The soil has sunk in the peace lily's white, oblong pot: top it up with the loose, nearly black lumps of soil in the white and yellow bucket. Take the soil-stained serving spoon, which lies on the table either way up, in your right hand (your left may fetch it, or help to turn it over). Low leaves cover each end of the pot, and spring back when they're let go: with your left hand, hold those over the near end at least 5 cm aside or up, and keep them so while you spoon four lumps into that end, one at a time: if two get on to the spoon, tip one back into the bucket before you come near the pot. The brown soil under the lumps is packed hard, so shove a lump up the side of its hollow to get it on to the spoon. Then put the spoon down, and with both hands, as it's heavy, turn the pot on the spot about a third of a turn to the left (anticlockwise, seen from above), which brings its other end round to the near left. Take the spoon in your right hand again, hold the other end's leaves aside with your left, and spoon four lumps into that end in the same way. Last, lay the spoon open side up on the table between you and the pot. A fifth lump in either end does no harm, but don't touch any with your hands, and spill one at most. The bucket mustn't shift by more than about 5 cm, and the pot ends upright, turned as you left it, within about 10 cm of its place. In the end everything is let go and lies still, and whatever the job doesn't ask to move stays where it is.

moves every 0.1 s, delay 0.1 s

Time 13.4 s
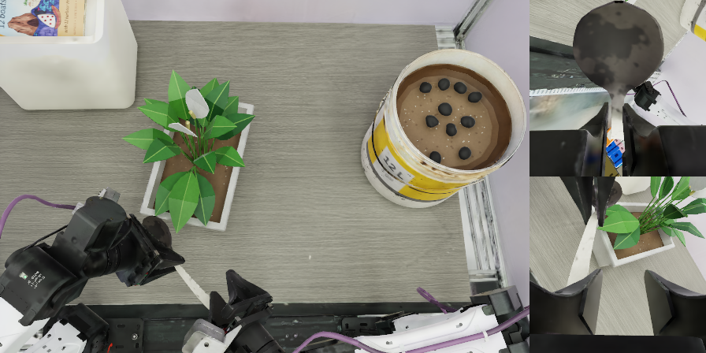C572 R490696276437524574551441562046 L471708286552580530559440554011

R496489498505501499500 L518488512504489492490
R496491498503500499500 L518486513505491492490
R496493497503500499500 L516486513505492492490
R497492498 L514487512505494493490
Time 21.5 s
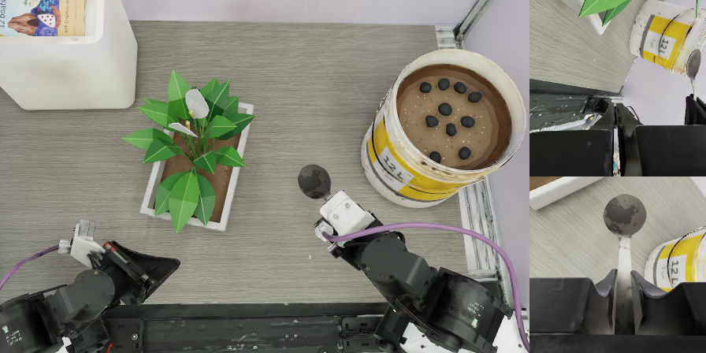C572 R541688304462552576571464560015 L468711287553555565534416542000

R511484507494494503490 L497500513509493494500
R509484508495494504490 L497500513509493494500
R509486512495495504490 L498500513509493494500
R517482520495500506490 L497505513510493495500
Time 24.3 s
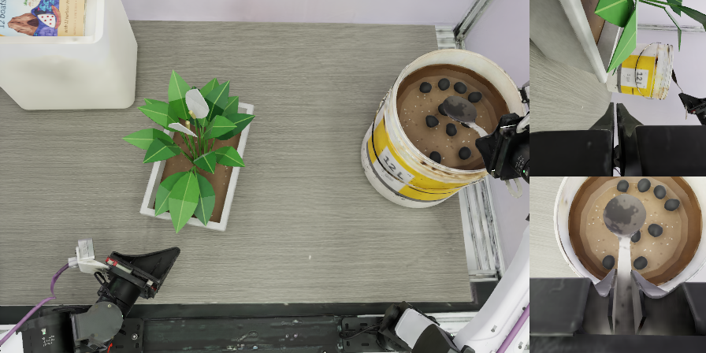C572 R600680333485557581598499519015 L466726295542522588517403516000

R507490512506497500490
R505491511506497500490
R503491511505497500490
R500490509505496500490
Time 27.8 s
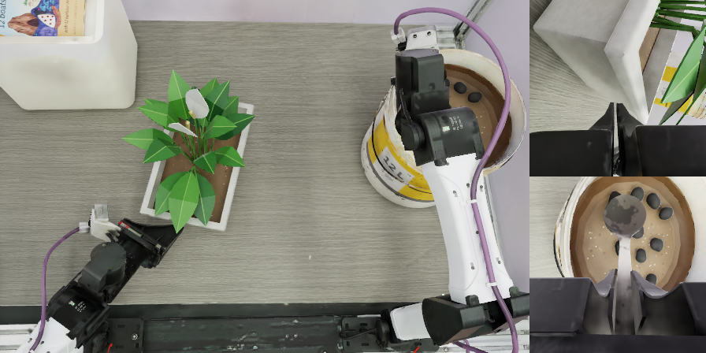C572 R581690352540566564588454493015 L466741309544542579531410531000

R513493487501508495490 L518422515520510485500
R510492489501507495490 L514428515519507487500
R509493490501506496490 L514425518518509488500
R508493490501505496490 L514432517515513491500
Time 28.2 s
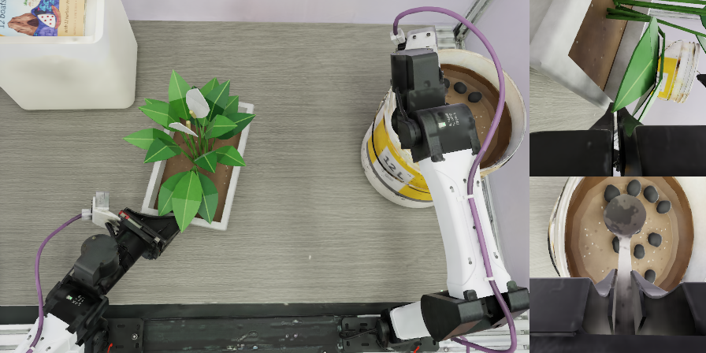C572 R582691351544566561587452490015 L469731312552533579526406522000

R506494493501503497490 L512442514512512492500
R503494495502502498490 L513441517512511493500
R501495497 L514443515513511494500
R499498498 L513444517512510495500
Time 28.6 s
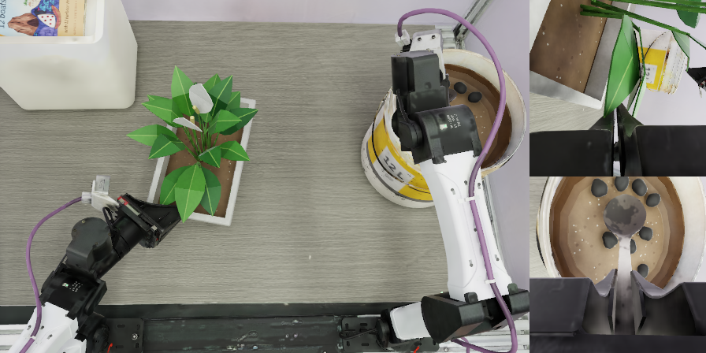C572 R584689349548564559585449486015 L470724315560531574525405520000

L511453515511507495500
R499503501 L509460514510505496500
R499504502 L507466513509503496500
R499504501 L506466514509502497500
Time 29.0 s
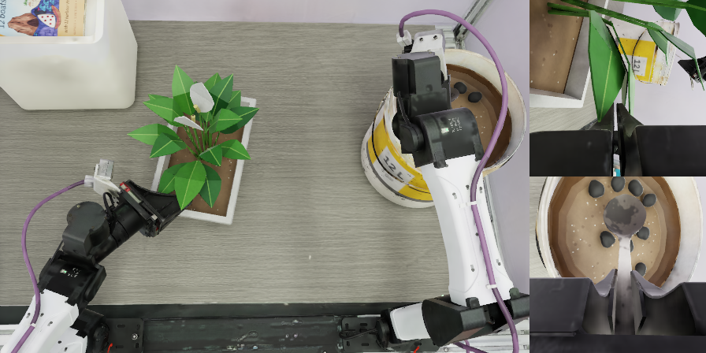C572 R584688349549563560585449485015 L472718318565529570524404517000

R499504501 L505465515509501497500
R499504502 L505465515509501497500
R499504501 L505466514509501497500
R499503501 L505467513508501497500
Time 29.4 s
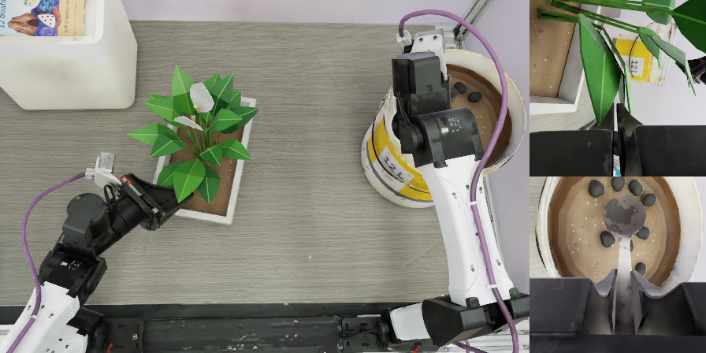C572 R584688349549563560585449485015 L473715320565528570524404516000

R499503502 L504470510508502497500
R499501502 L504472509508501497500
R499501502 L503473507508501497500
R499501502 L504474506508501497500
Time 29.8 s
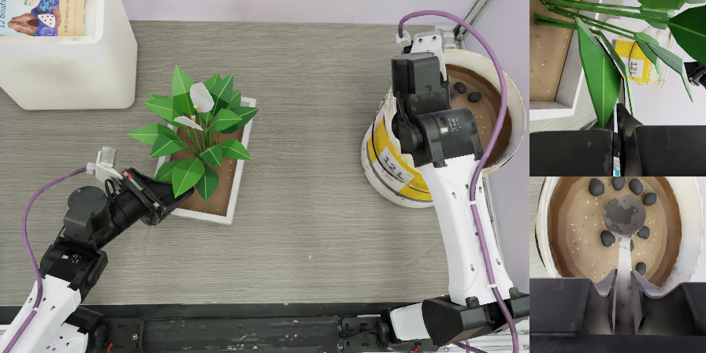C572 R584689348549564560585449485015 L473715322566529570525405517000

R499501502 L504474506508501497500
R499501502 L504474506508501497500
R499501502 L503475506508501497500
R499501502 L503478504507501497500
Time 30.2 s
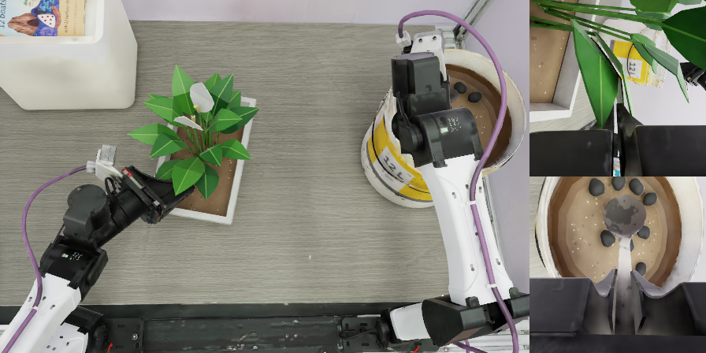C572 R584689348549564560585449485015 L473714323566529570525404516000

R499501502 L502481502506501498500
R499501502 L502485501505501498500
L502489501504501498500
L501492500503501498500
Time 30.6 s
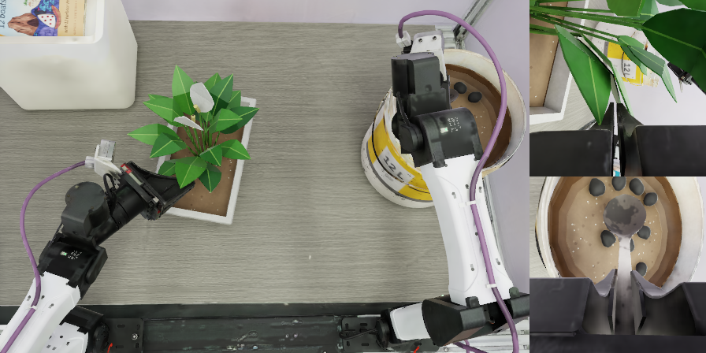C572 R584689349549564560585449485015 L474710324566526570524404513000

L501495500
L500497500
hold
hold
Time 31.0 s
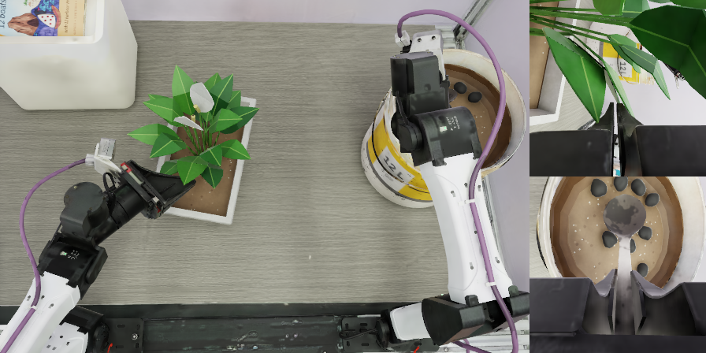C572 R584689349548564560585449486015 L474709324567523570523403510000

hold
hold
R500507501501500500490
R499514503503500501490
R500520502
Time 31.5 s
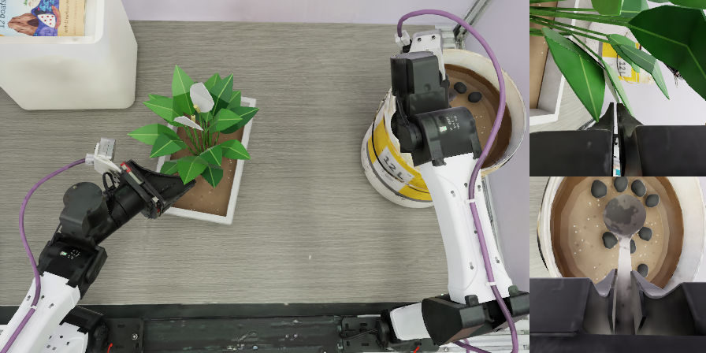C572 R584690350548564560585449486015 L474708324567523570522403510000

R500517499502500501490
R499504502506500502490
R497500504506500503490
R496502506506500503490
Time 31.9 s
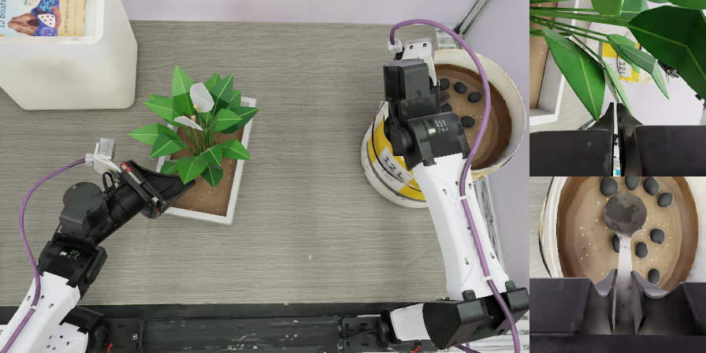C572 R584696351548564560585449485015 L474708324567523570522403510000

R495503506505500503490
R495502506504500502490
R495501505
R494500505
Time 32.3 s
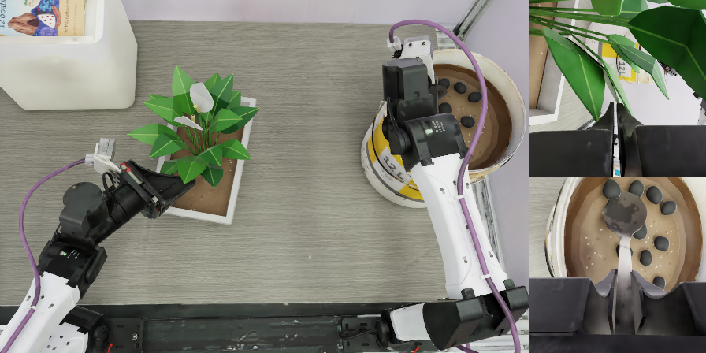C572 R583697353547562563586451484015 L474708324567523570522403510000

R493501507
R493500508
R493498509
R493498509
